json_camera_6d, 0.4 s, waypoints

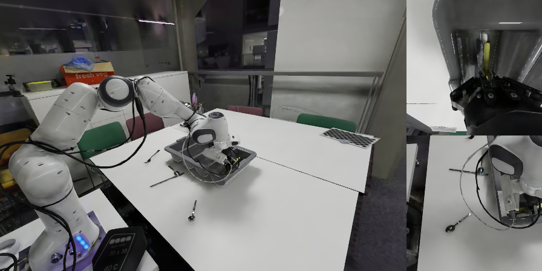R 141 178 973, 25 80 55, -70 -24 67, 13. Camera 650, -7 -90 -42
{"arm": {"position": [0.141, 0.178, 0.973], "rotation": [-0.668, 0.551, -0.501, -0.702, -0.241, 0.670], "gripper": 0.013}}

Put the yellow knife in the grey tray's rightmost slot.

{"arm": {"position": [0.148, 0.181, 0.979], "rotation": [-0.649, 0.579, -0.494, -0.715, -0.240, 0.657], "gripper": 0.000}}
